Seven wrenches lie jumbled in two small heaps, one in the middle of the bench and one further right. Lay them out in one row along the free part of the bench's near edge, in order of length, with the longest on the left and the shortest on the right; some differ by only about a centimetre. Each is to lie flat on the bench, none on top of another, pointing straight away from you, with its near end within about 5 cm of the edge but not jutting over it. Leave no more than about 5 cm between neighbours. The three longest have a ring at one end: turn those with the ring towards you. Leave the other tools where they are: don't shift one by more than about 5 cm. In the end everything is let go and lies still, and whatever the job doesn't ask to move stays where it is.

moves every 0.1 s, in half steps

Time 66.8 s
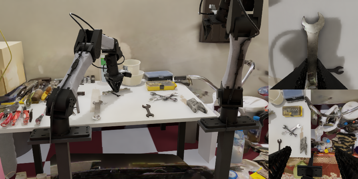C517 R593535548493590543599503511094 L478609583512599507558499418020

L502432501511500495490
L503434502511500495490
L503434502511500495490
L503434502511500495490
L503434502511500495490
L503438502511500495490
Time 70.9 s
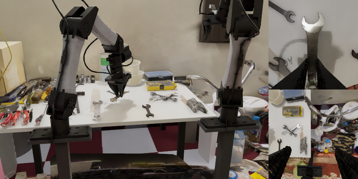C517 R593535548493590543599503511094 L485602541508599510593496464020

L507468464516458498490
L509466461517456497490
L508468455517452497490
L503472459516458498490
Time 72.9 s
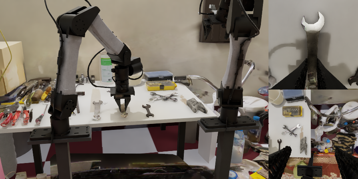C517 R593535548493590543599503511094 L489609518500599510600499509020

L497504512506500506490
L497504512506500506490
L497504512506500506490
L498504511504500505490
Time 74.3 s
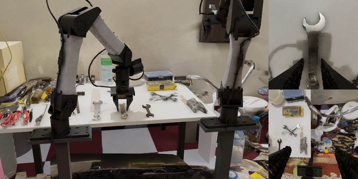C517 R593535548493590543599503511094 L489609519498599512600501509038

L499440502511498491488
L497410508516498487488
L492412538514490486493
L482430560507482490500
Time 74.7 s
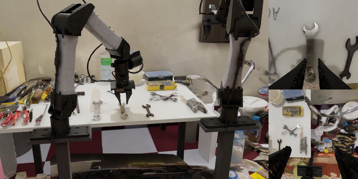C517 R593535548493590543599503511094 L490601523503598519599494511027

L473452581500476493500
L467474579493474496500
L468492570488478497500
L471496565485480497500
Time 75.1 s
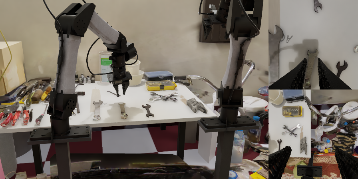C517 R593535548493590543599503511094 L486598539502598520596493526027

L481492540489486495500
L484490542487486494500
L482490546487484494500
L481490557486480493500
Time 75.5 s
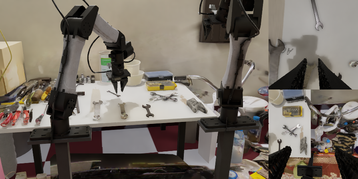C517 R593535548493590543599503511094 L483598550501598518594492534027

L475492560486478493500
L474490557486476493500
L482492538486480493500
L482492538486480493500
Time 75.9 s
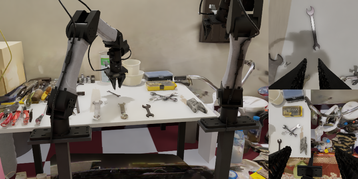C517 R593535548493590543599503511094 L480598563501599516589492545027

L481492536483480493500
L485492526486484493500
L481496521484484495500
L482496512483486496500
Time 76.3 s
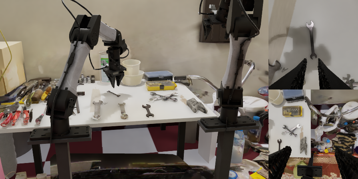C517 R593535548493590543599503511094 L478598571501599514585492552027

L487496516486488496500
L486502507484488495500
L487506498483490496500
L488508497483490496500
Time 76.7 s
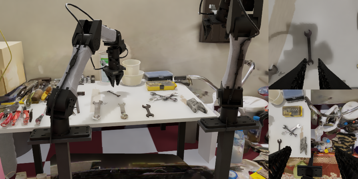C517 R593535548493590543599503511094 L477599576500599512582493556027

L491506492486492496500
L492506487486494496500
L493506486486494496500
L493506488488496497500
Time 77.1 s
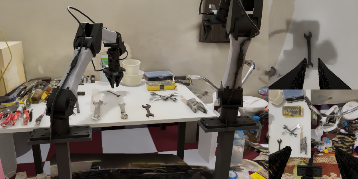C517 R593535548493590543599503511094 L477601577500600509581495558027

L493510488488496497500
L493508486488496497500
L494500487489496495500
L494494487492496494500
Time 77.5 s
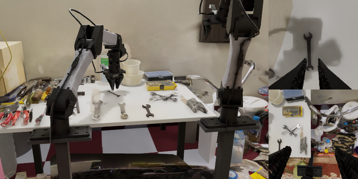C517 R593535548493590543599503511094 L477604577499600507581497558027

L494492487492496494500
L494492487492496494500
L494492487492496494500
L495492489493498496500
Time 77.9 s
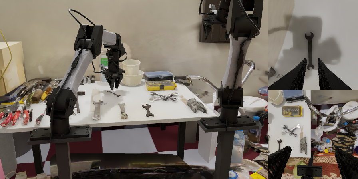C517 R593535548493590543599503511094 L476603577500600505580497560027

L497496491
L500496493
L502498497
hold
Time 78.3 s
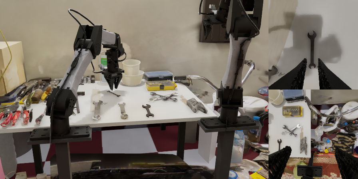C517 R593535548493590543599503511094 L475603576501600503580498560027

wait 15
L501508503
L497516505499498502500
L498516506
L498524506
L498530506497500501500
L498536506494500501500
L498540506
L497540505
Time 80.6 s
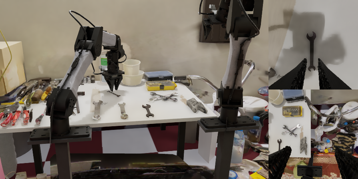C517 R593535548493590543599503511094 L475606576501600501580499560027

L496538502494498501500
L498532503
L498530503
L497526505
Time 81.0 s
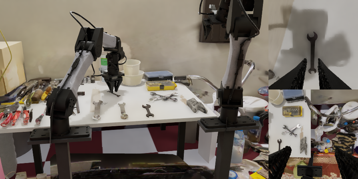C517 R593535548493590543599503511094 L475608576500600500580500560027

L497520505
L497520508
L496520507
L498516506
L497510505
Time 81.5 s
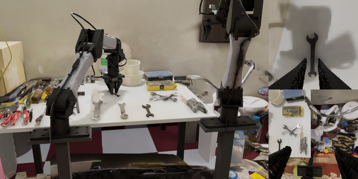C517 R593535548493590543599503511094 L475610576500600499580501560027

L498502506
L498502506
L499502504
hold
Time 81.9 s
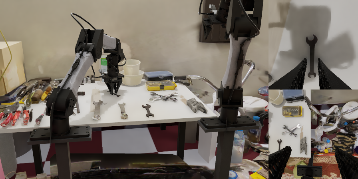C517 R593535548493590543599503511094 L475610576500600499580500561027

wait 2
L500504500
L500504500
L500504500
L500504500
L500504500499500502479
L498504499499500502479
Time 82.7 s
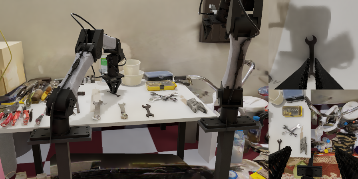C517 R593535548493590543599503511094 L475610577500600500580500561012

L499504497499500502492
L499504497
L499504497
L499504497
L499496497500500500500
L499486497503500499500
L499470497506500499500
L499454497508500498500
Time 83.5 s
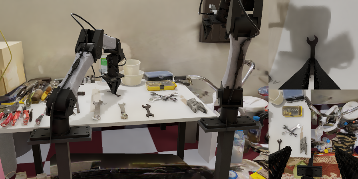C517 R593535548493590543599503511094 L475610577501600500580500561010

L499446497508500498500
L499436497509500497500
L499438497509502497500
L499438497509502497500
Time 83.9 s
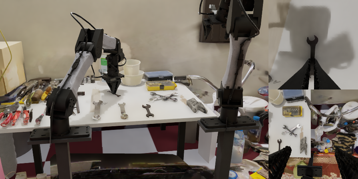C517 R593535548493590543599503511094 L475610576501600500579500561010

L500438500511502498500
L501438503511502498500
L501438503511502498500
L502440504511500498500
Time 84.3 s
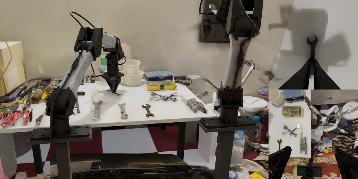C517 R593535548493590543599503511094 L475607576501600502579498561010

L501452503508500498500
L500472500
L499494494
L497506493
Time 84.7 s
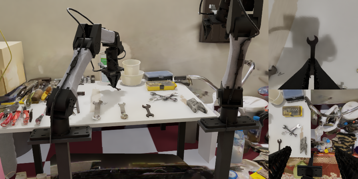C517 R593535548493590543599503511094 L475601577502600506579494561010

L499508494
L499506494
L499504494
L499504497
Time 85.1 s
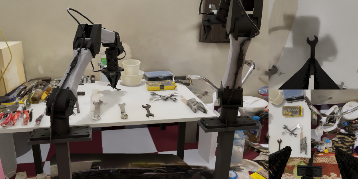C517 R593535548493590543599503511094 L475601577502600505579495561010

L499504497
L498504499
L500504500
L499504502
L499504502
L499504502
L502504501
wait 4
L508490496503502499500
L515476488506504499500
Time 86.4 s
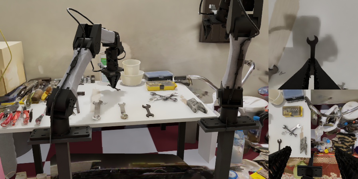C517 R593535548493590543599503511094 L475602576502600504579496561010

L534474470507508497500
L557468454507514497500
L558458471513512494500
L565454478517512492500
